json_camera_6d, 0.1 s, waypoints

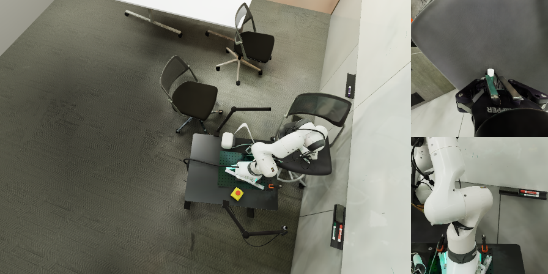R 878 174 1977, 0 41 91, 74 -62 28, 21. Camera 1768, 0 -41 -91
{"arm": {"position": [0.878, 0.174, 1.977], "rotation": [-0.677, -0.670, 0.303, 0.736, -0.618, 0.277], "gripper": 0.021}}

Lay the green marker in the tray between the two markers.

{"arm": {"position": [0.878, 0.174, 1.976], "rotation": [-0.677, -0.670, 0.304, 0.736, -0.618, 0.277], "gripper": 0.000}}
